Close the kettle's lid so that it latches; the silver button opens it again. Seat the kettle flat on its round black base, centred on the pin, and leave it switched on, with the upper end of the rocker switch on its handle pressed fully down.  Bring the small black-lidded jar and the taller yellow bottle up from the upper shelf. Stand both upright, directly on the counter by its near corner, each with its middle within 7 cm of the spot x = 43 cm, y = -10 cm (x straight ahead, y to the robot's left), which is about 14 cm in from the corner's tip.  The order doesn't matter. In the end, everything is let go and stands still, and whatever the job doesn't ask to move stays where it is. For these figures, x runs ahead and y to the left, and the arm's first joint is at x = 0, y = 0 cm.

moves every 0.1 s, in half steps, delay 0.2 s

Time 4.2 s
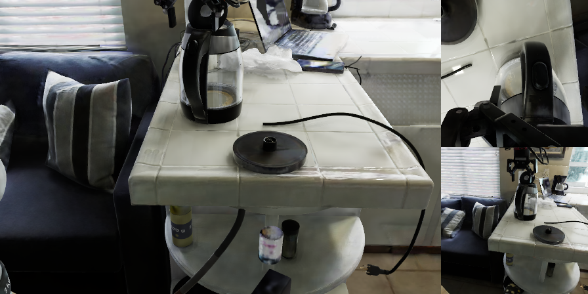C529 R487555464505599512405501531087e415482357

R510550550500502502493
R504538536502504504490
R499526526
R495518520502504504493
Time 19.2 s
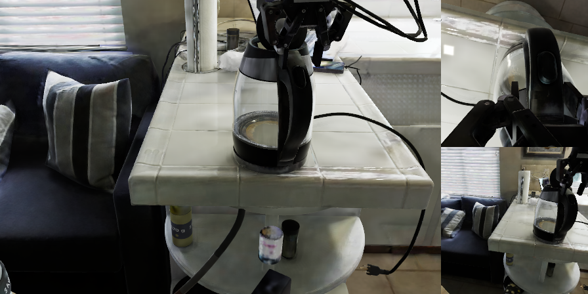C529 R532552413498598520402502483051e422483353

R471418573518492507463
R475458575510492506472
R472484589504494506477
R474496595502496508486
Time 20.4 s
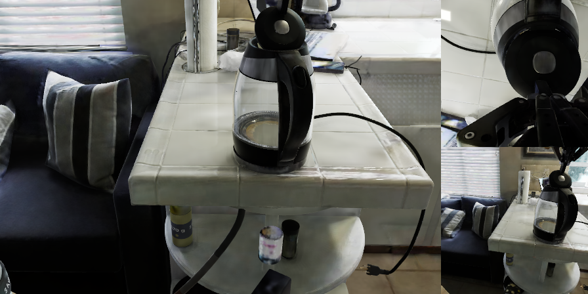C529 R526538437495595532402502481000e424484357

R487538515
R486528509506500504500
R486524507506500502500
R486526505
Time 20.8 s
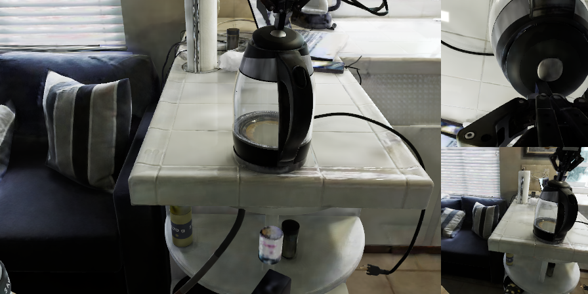C529 R526546440495595532402501481000e425484359

R486528503
R486522501
R486518499
R484518499
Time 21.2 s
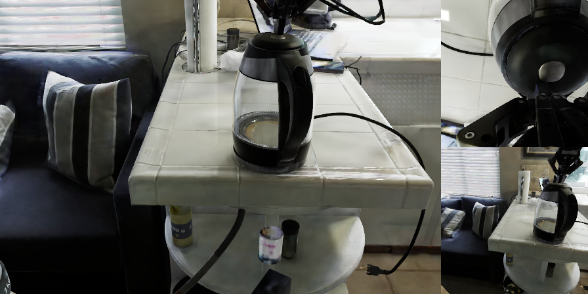C529 R526548441496594533402501482000e425484359

R484518499
R486490493
R487462487
R494454460500496504500
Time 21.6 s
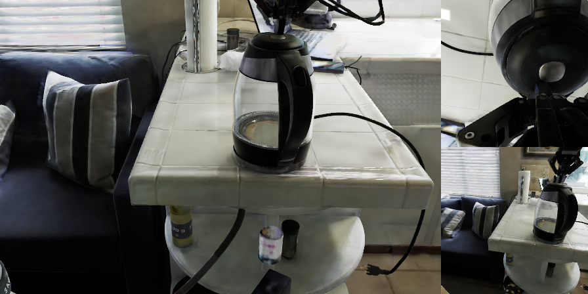C529 R526548441496594533402502483000e424484358

R499448432500496504500
R506448412
R511458398
R511468396
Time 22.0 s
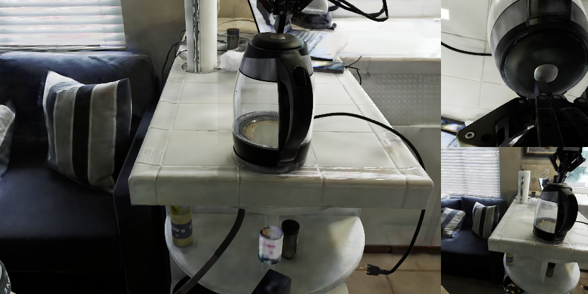C529 R527545436495594534401501483000e424483356

R511478398
R503486428498494500500
R499496432498494502500
R497502436498494502500
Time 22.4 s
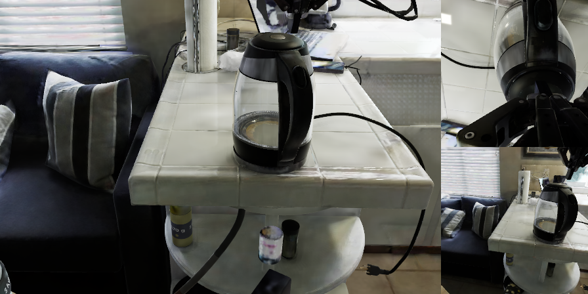C529 R530542422495594535401501483000e422483352

R497504434498494502500
R497502436
R494498448
R492496456
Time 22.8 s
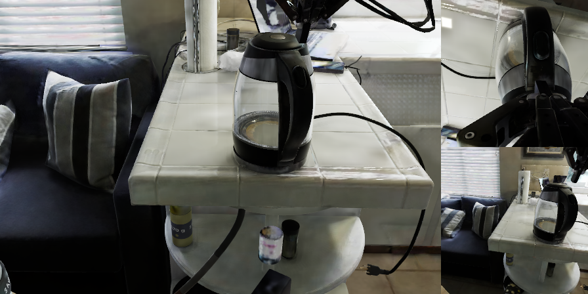C529 R532544413495594535401501483000e422483350

R490494463
R489494467
R489492471
R491492472
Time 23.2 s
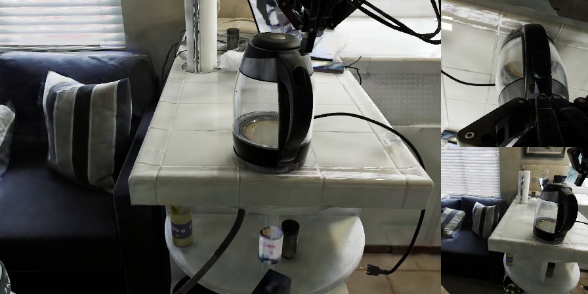C529 R533546407495594535402501483000e421483349

R491492472
R491492472
R491490476
R491488482
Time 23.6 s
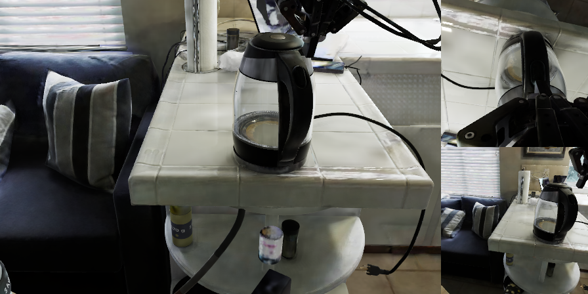C529 R533547404495594535402501483000e421483348

R491486486
R488486489
R488486489
R490486492
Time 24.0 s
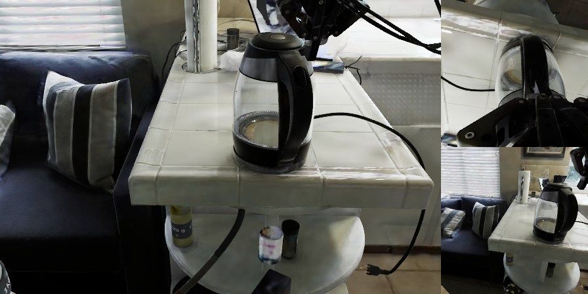C529 R533547403494594535402501482000e421483348

R494488494
R498492498
R502496500
R504500502
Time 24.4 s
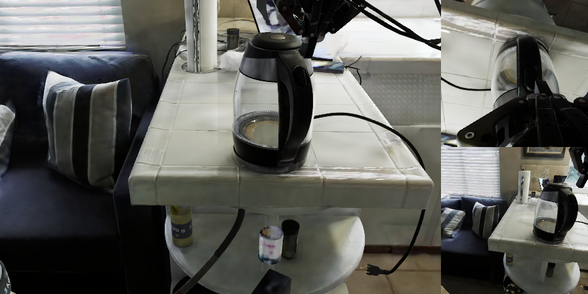C529 R532546401494594534402500481000e420483347

R504500502
R504502502
R504502502
R506502502
R506502502
R504502500
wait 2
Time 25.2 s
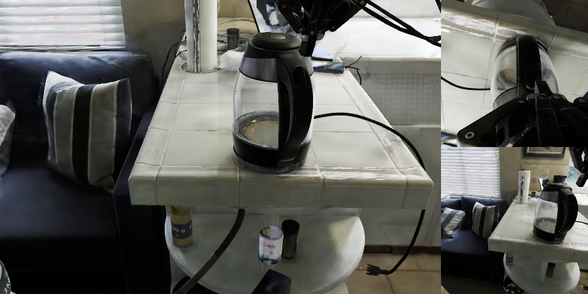C529 R532545401494594534402500480000e420483347

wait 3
R500516510
R497532520500498500500
R497544526
R499552530
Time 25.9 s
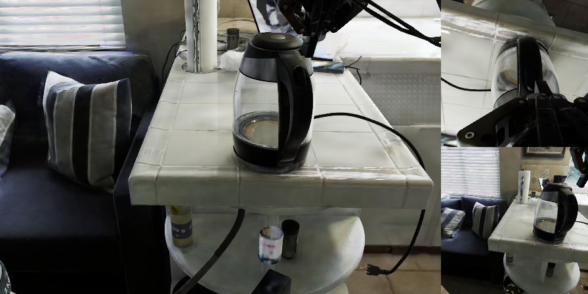C529 R532546402493594533402500480000e420483347

R501548530
R501542526
R499536526506500496500
R499532526506500496500
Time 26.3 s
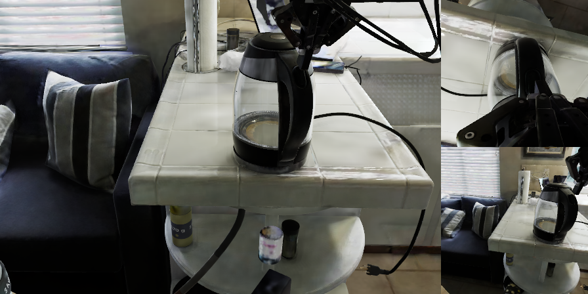C529 R531552404491595531402498479000e422483349

R499522522506500496500
R499516518506500496500
R499514518506500496500
R499512518506500496500
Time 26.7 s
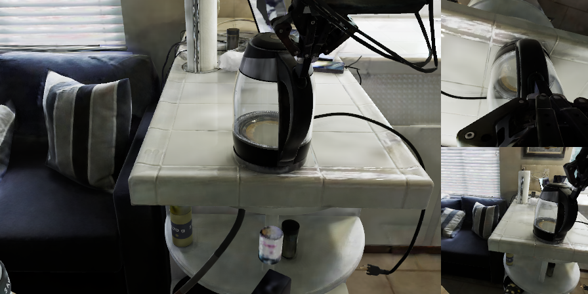C529 R531555406492595531402498479000e422483350

R502490504506500496500
R504468490506500496500
R505446482506500496500
R505428474506500498500
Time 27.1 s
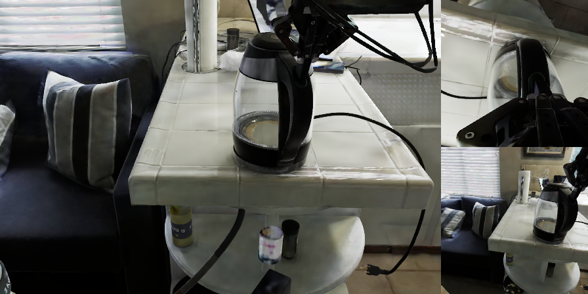C529 R532555406492595531402499479000e422483350

R499438478
R497458484
R494478492
R494492496
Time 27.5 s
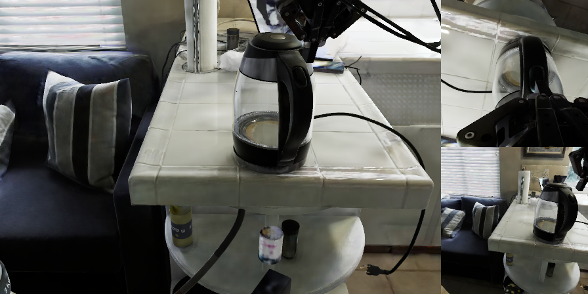C529 R533547403494594533402501479000e421483349

R494494496
R494494496
R496494498
R498494498
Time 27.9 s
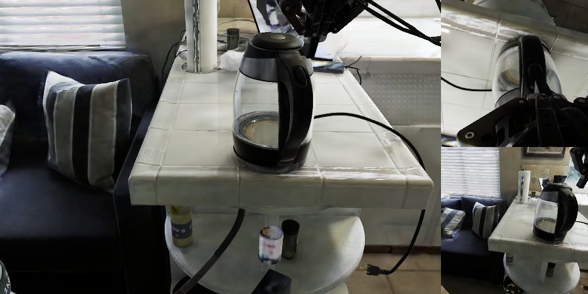C529 R533546403493594533402500479000e421483349

R498496500
R498496502
R498498504
R498498504
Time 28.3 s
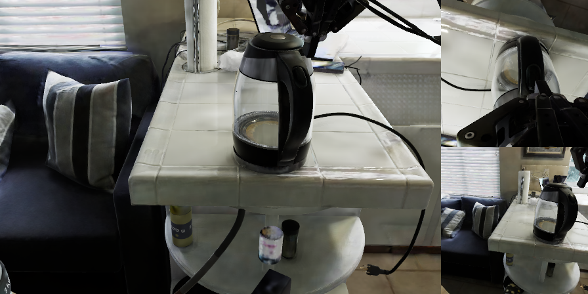C529 R533546402493594533402500479000e421483348

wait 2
R503522486496510508500
R505546470491522516500
R512570456487532523514
R516588449483538529500
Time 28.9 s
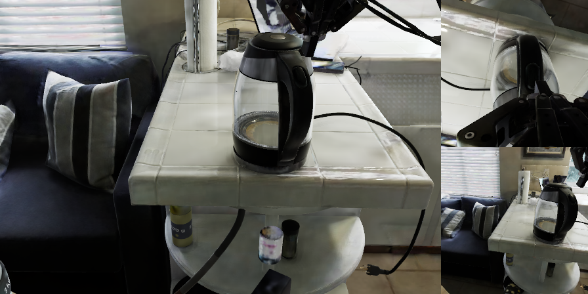C529 R532546402492594533402499480000e422483349

R516572463485530523500
R518576463485532525509
R518576463483536527507
R520584459481542531521
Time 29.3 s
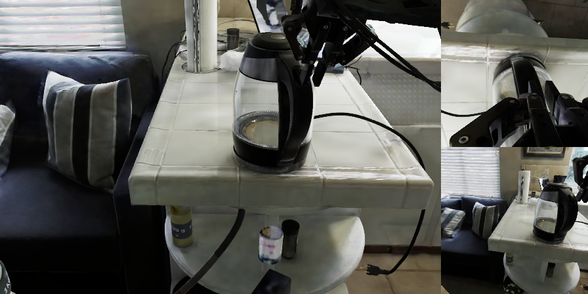C529 R533556395485594529401486494015e426484352

R526592459480544533516
R528596465480544533529
R529600471478544535520
R531602477478544535516
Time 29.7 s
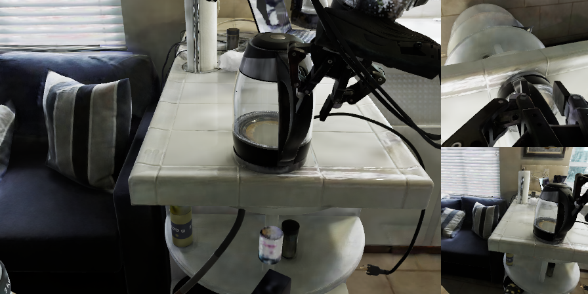C529 R534567390476593527405472512036e432486357

R531602483478544535507
R533604487480544537500
R531606489480544537500
R530608491480544537500
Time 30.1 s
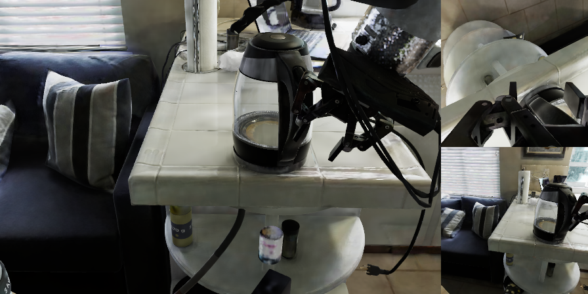C529 R536580388466590525415459532056e442490365

R530608491480544537500
R528610495482542539500
R526610497482542539500
R522582495487532529500
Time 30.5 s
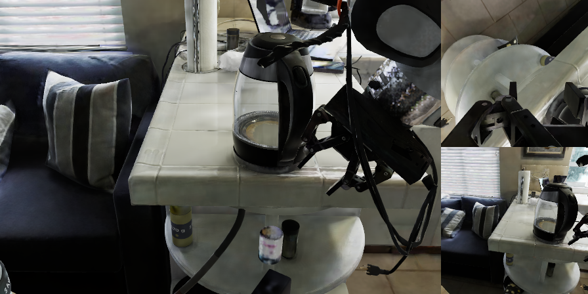C529 R538594388456585527431448551056e454499372

R522584495487532529500
R520586499487534531500
R516566499491528526500
R516578499489530530500
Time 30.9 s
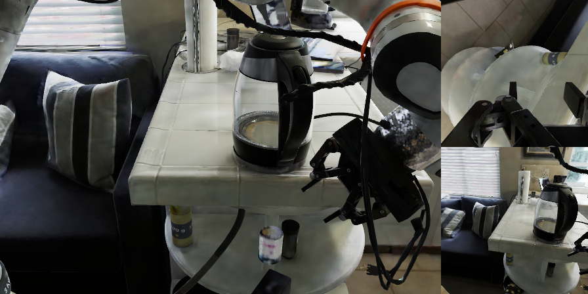C529 R540607389448580530448442563056e464508375

R516586501488534534500
R514570499491528528500
R514580501491530530500
R514586503490532534500
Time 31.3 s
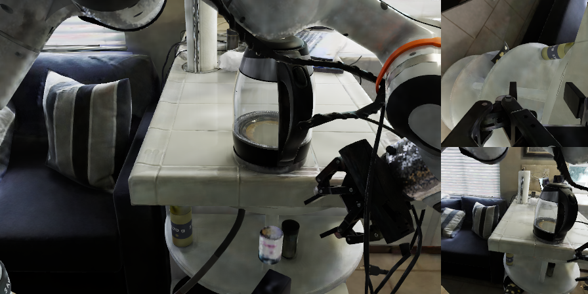C529 R541616390443574535465439571056e472517376

R514594511488538540500
R515600515488540544500
R513602519488540544500
R513600521488540544500
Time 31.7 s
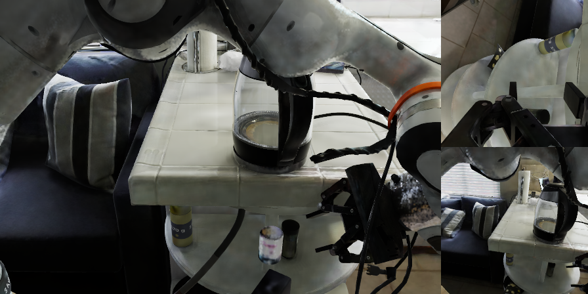C529 R541626393438567541484438577056e478527375

R513594527488542544500
R513588531490542546500
R512582535490540546500
R512578537490540546500
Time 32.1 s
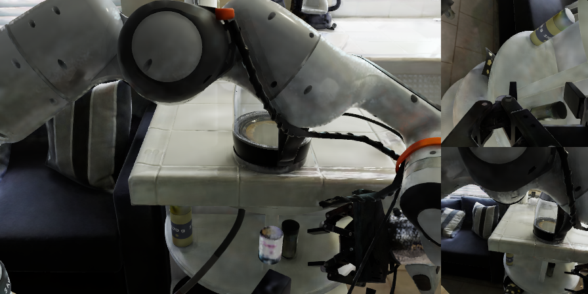C529 R542639398435556551511440580056e485540372

R514576541490540546500
R514574545490540548500
R514572549490538548500
R514570549490538550500
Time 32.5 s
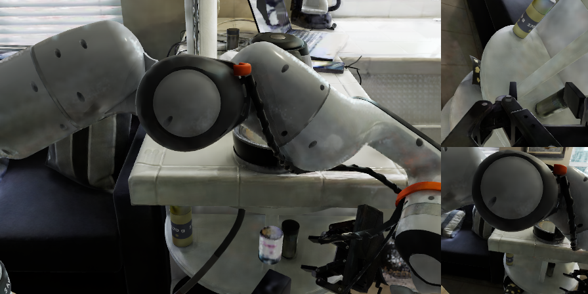C529 R543649405435546561536448577056e488553369

R516568551490538550500
R518566551490538550500
R515550533492528538500
R517548529492526534500
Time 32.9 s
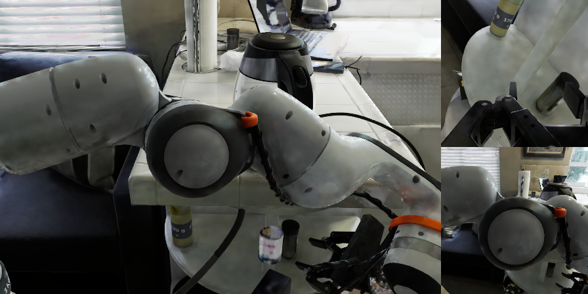C529 R544658415438535570559461571056e490565366

R519544525493526532500
R521542527493526530500
R519538519493522524500
R519538515493520522500
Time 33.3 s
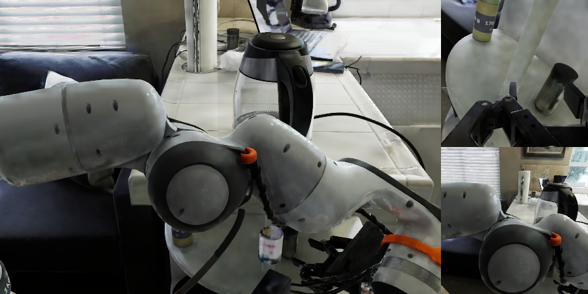C529 R545663421441527576570472565056e489574364

R518534511493520520500
R518532509493518518500
R518532507493518518500
R516530507495518518500
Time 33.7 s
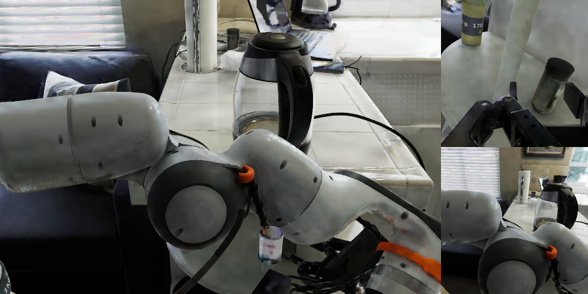C529 R545666425443524578576479562056e488579364

R516530507495518516500
R516530507495518516500
R516528501495516514500
R514524497495512512500
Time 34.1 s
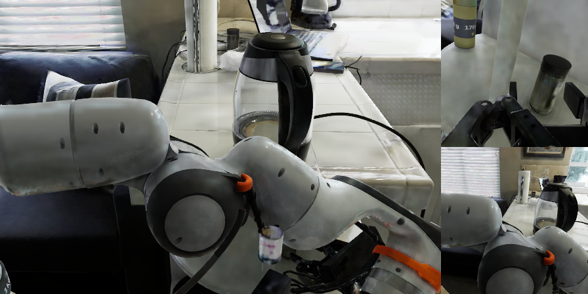C529 R546667428445522580579483559056e488582364

R514520491496512510500
R515518489496510510500
R515518489496510508500
R513518489496510508500
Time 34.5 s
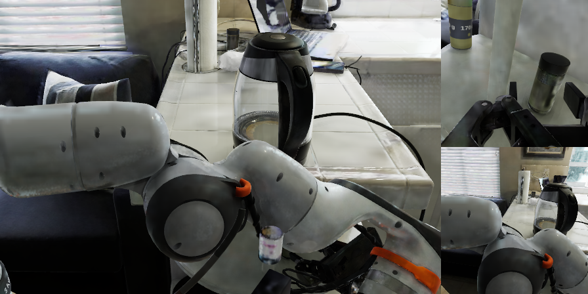C529 R546668429445522581580485558056e488584364

R511518488498510506500
R504514492498506504500
R502506496
hold
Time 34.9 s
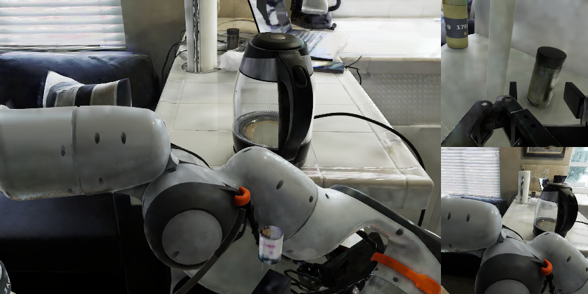C529 R547670428448521583583488555056e487585362

R500498504
R498498504
hold
R496502500
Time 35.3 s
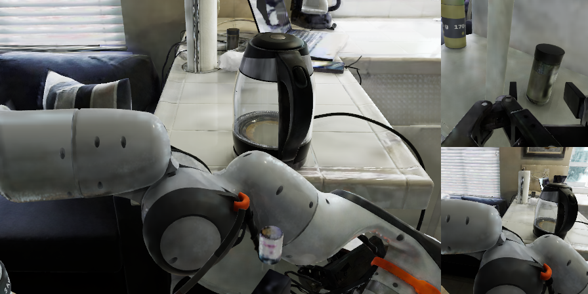C529 R548670428449521584584489554056e487586362

R496502500
R496502500
hold
hold
hold
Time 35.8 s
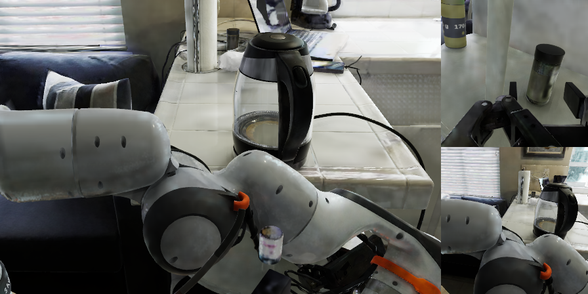C529 R548670428449521583583489554056e487586362

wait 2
R503510520498508510500
R504522544497514520500
R503526556497518522500
R499526562501518520500
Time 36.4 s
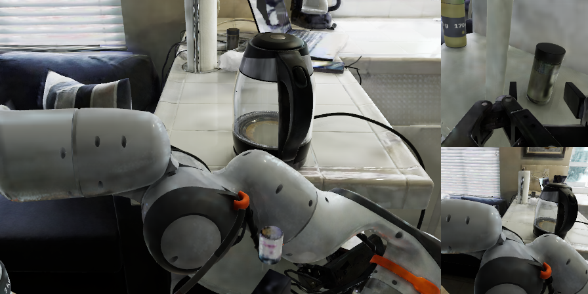C529 R548671429449522583584491554056e487586362

R495520556501514514500
R492510550504510510500
R490502546504508508500
R490498544504506506500
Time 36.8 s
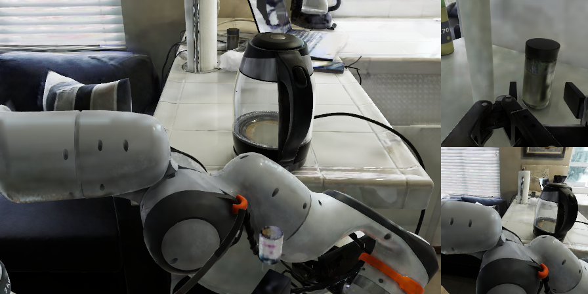C529 R547675436452520585587499549056e486588365

R495496532504506504500
R495492530504506504500
R495490526504506504500
R495488526504506504500
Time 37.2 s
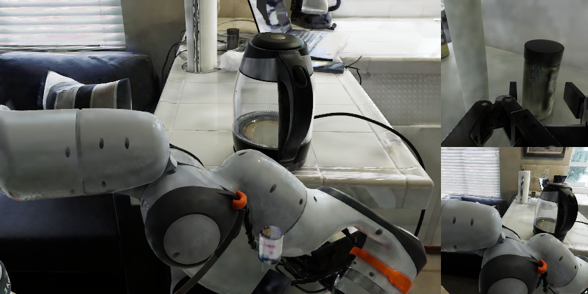C529 R545676442452519585587500549056e486588368

R497488520504506502500
R497488520504506502500
R497490522504506502500
R495490522506506502500
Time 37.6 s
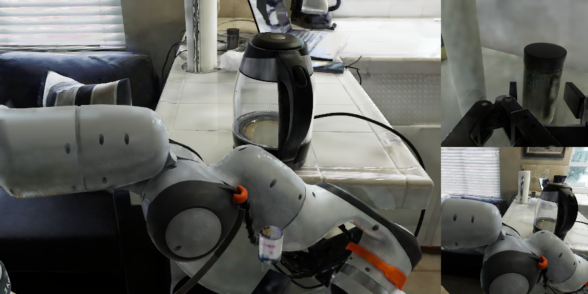C529 R543676444452519585587501549056e486587369

R495490524506506500500
R497492520506506500500e506476502
R499492516504506500500
R500490508504506500500
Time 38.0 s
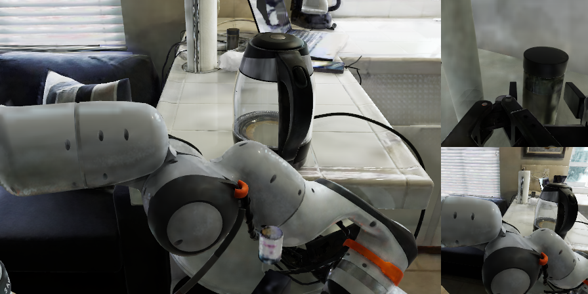C529 R542676447452519586587501549056e486585370

R500490500504504500500
R500490496506504500500
R500490496506504500500
R500492496
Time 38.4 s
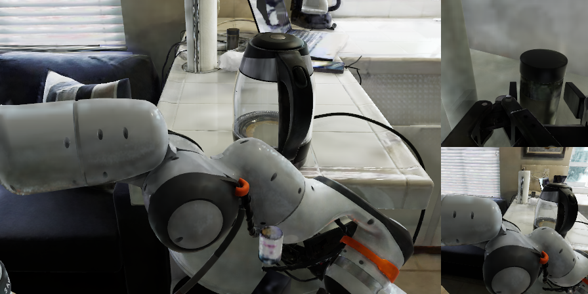C529 R542676449453519586588502548056e486584371

R500494498502502498460
R500496500502500498460
R500498502500500500460
R500500502500500500460
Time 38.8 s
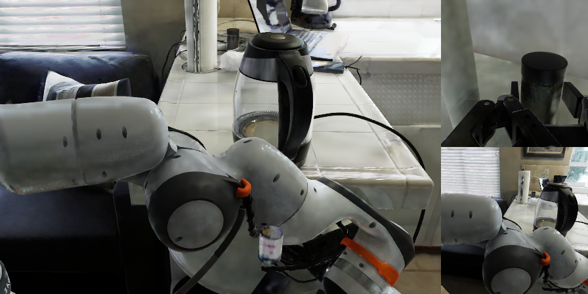C529 R542675448454517587589501546048e487583370

R500500502500500500460
R502500500500500500460
hold
hold
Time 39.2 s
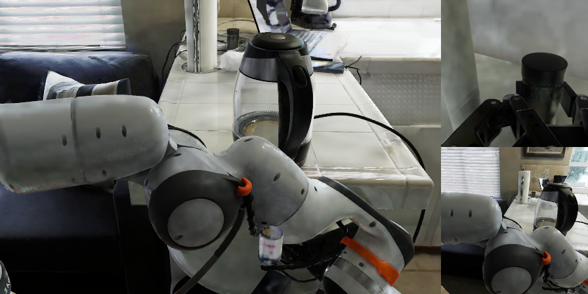C529 R542675448454517587589500546043e487582370

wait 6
R509484488
R515468475502500502490
R522450459504500502490
R525434445506498504490
R513432427504498504490
R500440412500498504490
R486448411
